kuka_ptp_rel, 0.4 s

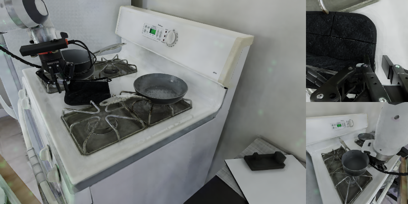R joints -44 -2 78 -144 -19 133 -9, 370 190 45, 0 -31 -95, -83 53 -17, 27. Camera 68 -461 420, 68 50 -55, 62 -78 6

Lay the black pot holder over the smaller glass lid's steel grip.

PTP_REL {A1 13.22, A2 -14.93, A3 -14.07, A4 -3.69, A5 23.36, A6 1.98, A7 -13.84}
GRIP(52.2)
